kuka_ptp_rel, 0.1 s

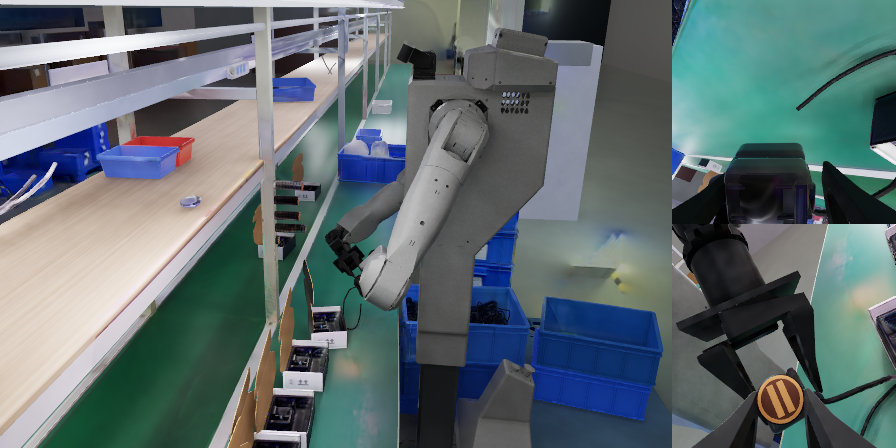R joints -10 -49 52 92 -38 -11 76, 287 -96 171, -47 86 -21, 76 27 -60, 28. L joints 29 44 -93 -116 -108 -20 29, 250 -63 128, 21 -60 -77, 67 66 -34, 50. Camera 101 1728 1019, 13 -93 -34, -99 -14 0

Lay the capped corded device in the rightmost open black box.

R: PTP_REL {A1 -0.07, A2 0.04, A3 -0.02, A4 -0.04, A5 -0.03, A6 -0.05, A7 0.05}
R: GRIP(23.1)
L: GRIP(9.4)
